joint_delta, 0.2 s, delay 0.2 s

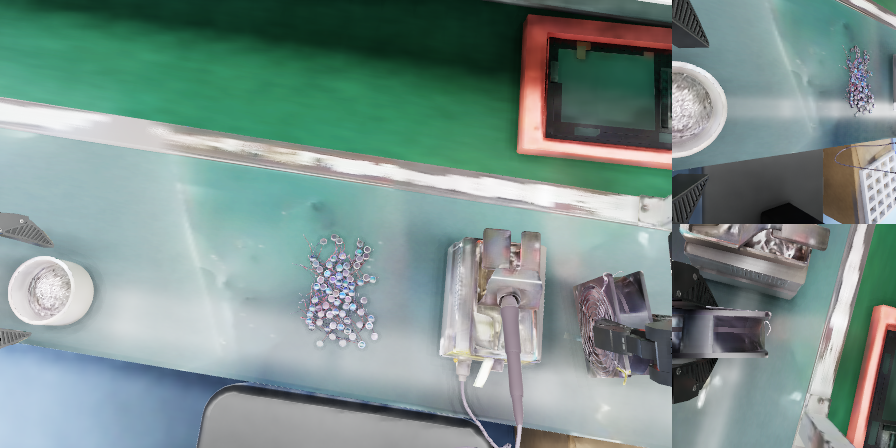R joints 9 -85 -5 -134 -142 55 -62, 305 -290 131, 21 6 -98, 25 -97 0, 43. L joints -6 104 -55 -87 42 -42 -56, 240 420 77, 0 -64 -77, -100 0 1, 108. Camera 203 43 924, 21 3 -98, 16 -99 0

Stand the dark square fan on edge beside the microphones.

R494495498502498500502485
